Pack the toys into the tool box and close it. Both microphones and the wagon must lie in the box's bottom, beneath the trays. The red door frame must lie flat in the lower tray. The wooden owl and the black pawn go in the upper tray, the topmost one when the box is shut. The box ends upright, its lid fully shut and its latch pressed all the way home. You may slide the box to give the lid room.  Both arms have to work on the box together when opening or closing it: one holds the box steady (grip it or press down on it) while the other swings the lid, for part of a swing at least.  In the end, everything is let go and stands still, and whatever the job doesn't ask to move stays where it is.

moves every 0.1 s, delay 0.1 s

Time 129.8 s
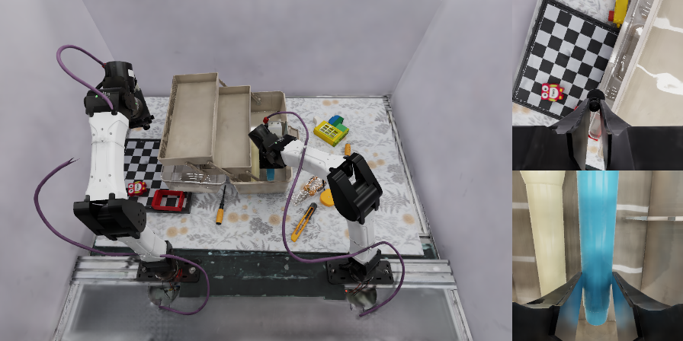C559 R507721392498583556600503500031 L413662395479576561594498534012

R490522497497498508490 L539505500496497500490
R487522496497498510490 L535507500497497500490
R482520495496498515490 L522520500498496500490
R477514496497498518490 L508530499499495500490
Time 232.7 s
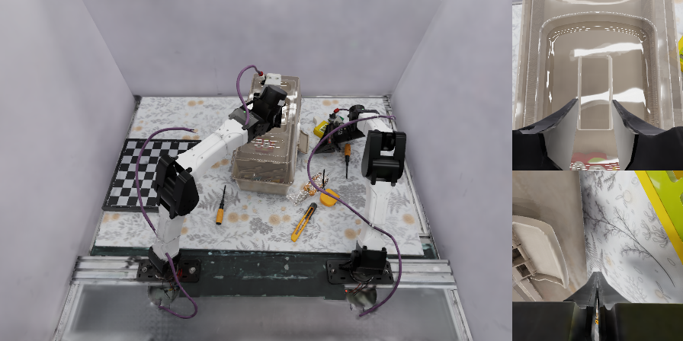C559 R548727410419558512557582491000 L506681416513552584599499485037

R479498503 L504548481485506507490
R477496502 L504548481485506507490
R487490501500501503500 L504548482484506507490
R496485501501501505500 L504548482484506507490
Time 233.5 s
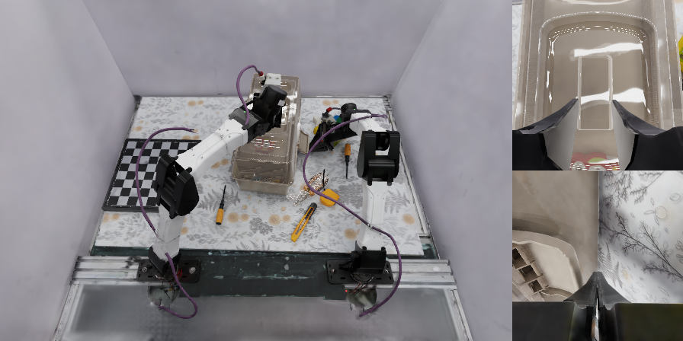C559 R543725411417554512553584491000 L506681416513552584599499485037

R500454506505499525500 L504548482484506507490
R494456505505498525500 L504548481484506507490
R488458503504498524500 L504548481485506507490
R485458504504497523500 L504548481485506507490
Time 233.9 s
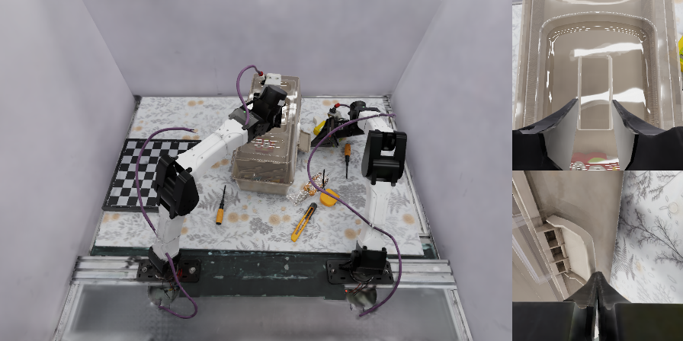C559 R545718413411542516541591492000 L506681416513552584599499485037

R482460503504497520500 L504548482484506507490
R484465502503497515500 L504548481485506507490
R489471502503498511500 L504548481485506507490
R494475500503499509500 L504548481484506507490
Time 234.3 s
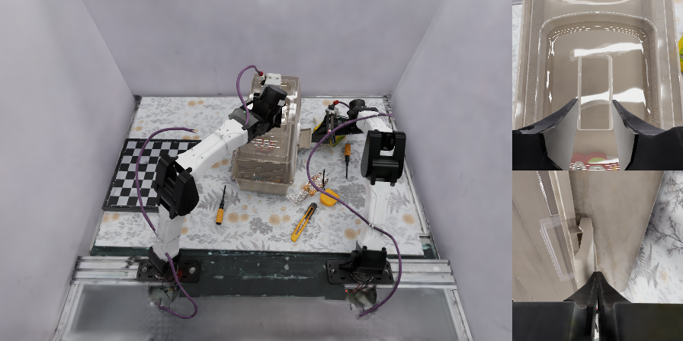C559 R541713414406531515531595493000 L506681416513552584599499485037

R497478500503499507500 L504548482484506507490
R497480499503499507500 L504548481485506507490
R497482498502498506500 L504548481485506507490
R497483497502498506500 L504548481484506507490
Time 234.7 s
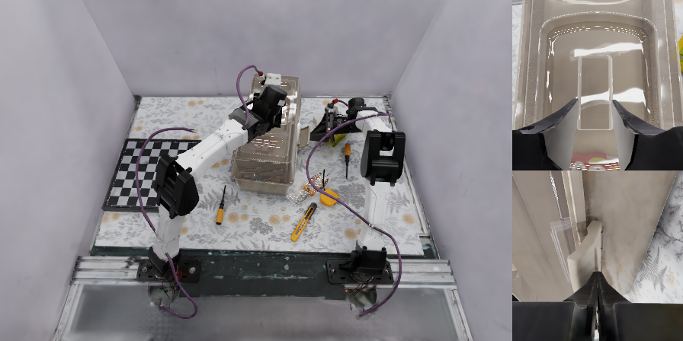C559 R541711415406529515529596494000 L506681416513552584599499485037

R498485497502498505500 L504548481484506507490
R499487498502499504500 L504548481485506507490
R499491498 L504548481485506507490
R500497499 L504548482485506507490
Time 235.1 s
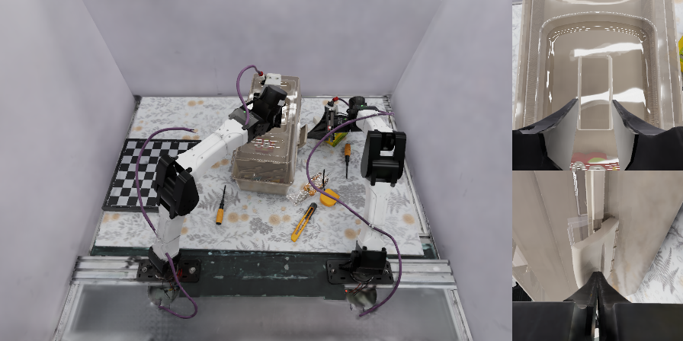C559 R540706414404524515524597497000 L506681416513552584599499485037

R500502499 L504548481484506507490
R500506500 L504548481485506507490
R500507500 L504548481485506507490
R500507500 L504548481484506507490
R501507500 L504548482484506507490
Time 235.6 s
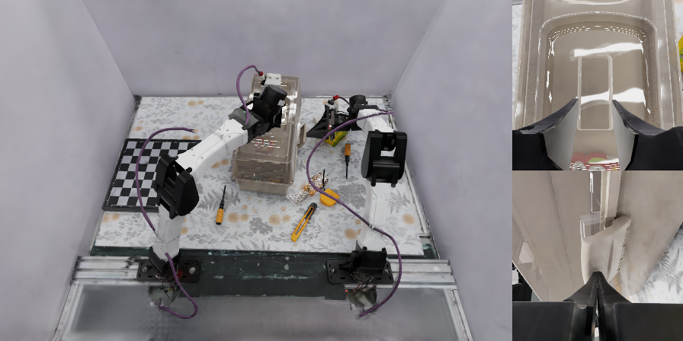C559 R540705414404524515524597497000 L506681416513552584599499485037

R501506501 L504548481485506507490
R500505501 L504548481485506507490
R500505501 L504548482484506507490
R500505501 L504548481484506507490
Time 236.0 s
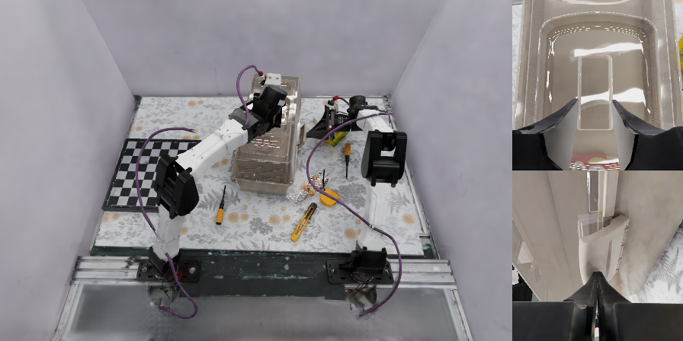C559 R540706414404524515524597497000 L506681416513552584599499485037

R501504501 L504548481485506507490
R500504501 L504548481485506507490
R500504500 L504548481484506507490
R500504500 L504548482485506507490
R501504500 L504548482485506507490
R500504500 L504548481485506507490
R496503500 L504548481484506507490
R491502500499499499500 L504548481484506507490
R488500500499498500500 L504548481485506507490
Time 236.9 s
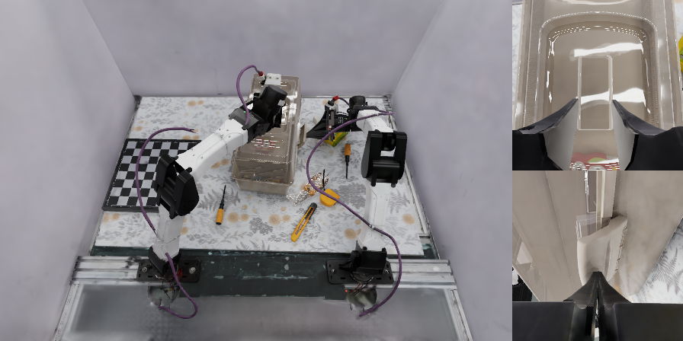C559 R539707414404524515524597496000 L506681416513552584599499485037

R485497500 L504548481485506507490
R485496501501497501500 L504548481484506507490
R481496500502497501500 L504548482484506507490
R482495499502496501500 L504548482485506507490
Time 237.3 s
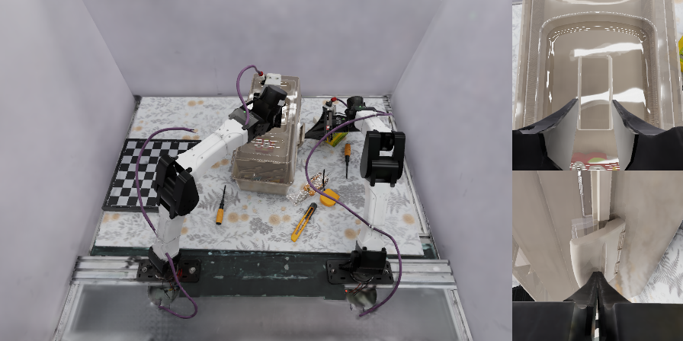C559 R538707414404524514524597495000 L506681416513552584599499485037

R479495499502496501500 L504548481485506507490
R477494498503495501500 L504548481485506507490
R476494498503495501500 L504548481484506507490
R475494497503495501500 L504548481484506507490
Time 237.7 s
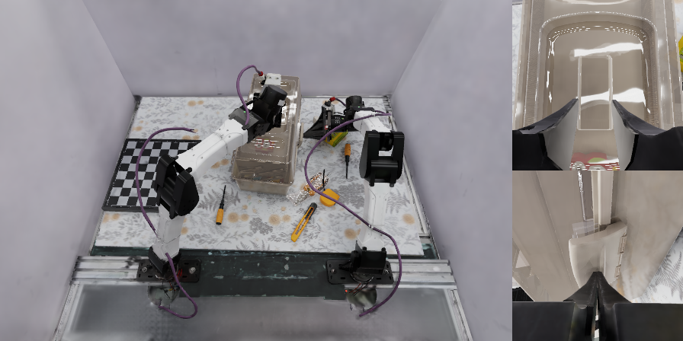C559 R536707414404524513523597495000 L506681416513552584599499485037

R476494497503495501500 L504548481485506507490
R476494496502495501500 L505548481485506507490
R476494496503495501500 L505548481485506507490
R477494496503495501500 L506548481484507507490
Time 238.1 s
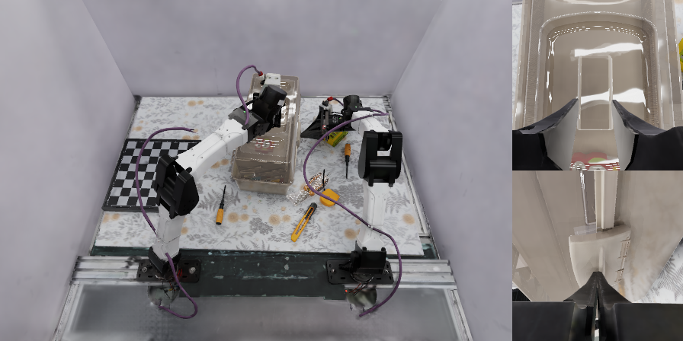C559 R535707415404524513523597494000 L505681416512552584599499486037

R478494495503495501500 L506548481484507507490
R478494495504494501500 L507548480484507506490
R478494495504494501500 L506548480484507506490
R478494495504494501500 L506548480484507507490
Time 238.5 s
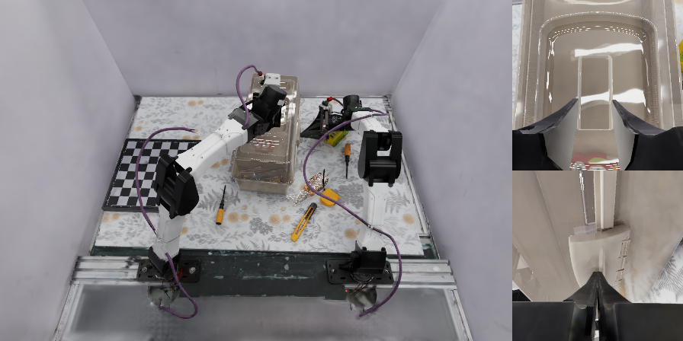C559 R535707415404524513523597493000 L505681416512552584599499486037

R478494495504494501500 L507548480484507507490
R478494495504494501500 L507548480484507507490
R478494495504494501500 L506548480484507507490
R488493495504494501500 L506548480484507507490
R498493496504494501500 L506548480484507507490
R508493496504494501500 L504535486489505505490
R518493497502495501500 L502521491493503503490
R530494494501497502500 L500508496497502502490
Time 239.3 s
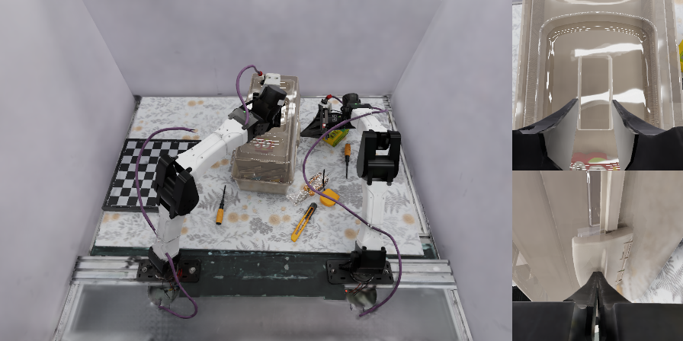C559 R535706415404525510525597498000 L505681416512552584599499486037

R538495491499498502500 L497495500501500500490
R548495488498500503500 L498496500501500500522
R550494486498500503500 L498496500501500500522
R534493484497499503500 L500496499500501500521
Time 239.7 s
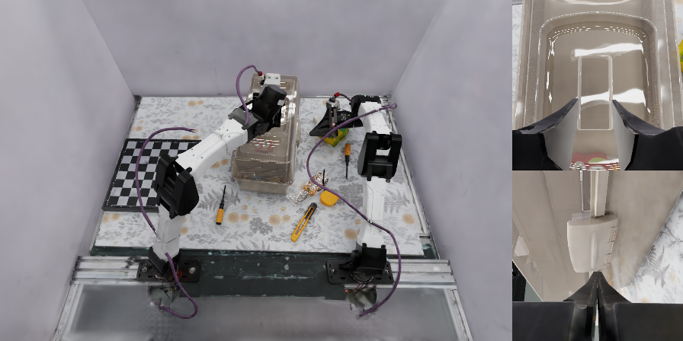C559 R548707416404525510525597501000 L505681417513552585599497487056

R517491485497498503500 L498498498
R505490490499497502500 L497487496499502503500
R501491495500497502500 L497474496499502504500
R500493497500497502500 L493465487499502504500
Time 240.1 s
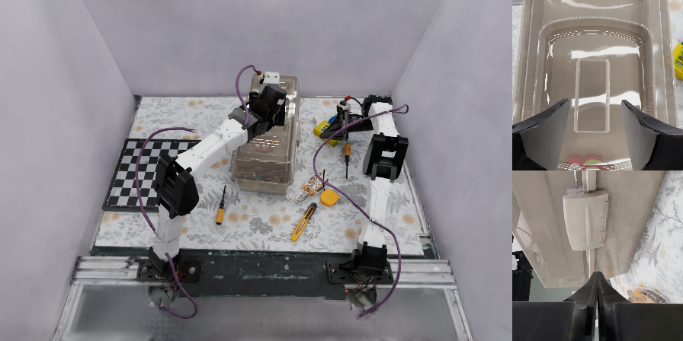C559 R553706413404524511525597500000 L506677417513550585599495488058

R500495497498498502500 L488467481499502505500
R499497497496498502500 L484483476496502507500
R499498497495499502500 L481485472496502507500
R499498497494499502500 L481478472498502505500
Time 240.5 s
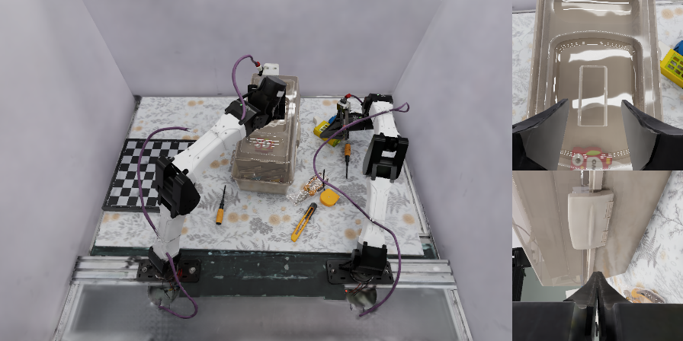C559 R553706413404524511525597504000 L505672415513552585599496487058

R499497497494499502500 L482474472500502503500
R500496497495499502500 L482478474500501503500
R500495497495499502500 L484487478499501504500
R500495497495499502500 L486493481498501505500
